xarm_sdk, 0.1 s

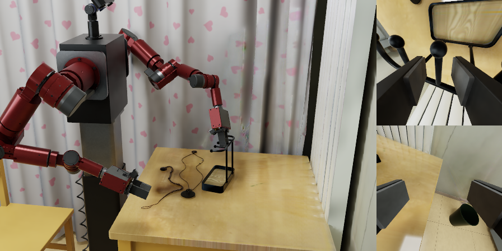R 286 -441 172, 92 -2 -39, 10 -95 28, 78. L 542 -20 187, 20 -45 -87, 26 88 -39, 32. Camera 566 -1712 883, -10 93 -34, 99 10 0
right.set_servo_cartesian([285.8, -440.9, 172.3, 144.0, -61.2, 38.4])
right.set_gripper_position(845)
left.set_servo_cartesian([542.0, -19.8, 186.9, -155.7, 17.0, 171.3])
left.set_gripper_position(353)

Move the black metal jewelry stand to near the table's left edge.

left.set_servo_cartesian([542.4, -22.1, 184.0, -155.7, 17.0, 170.9])
left.set_gripper_position(24)
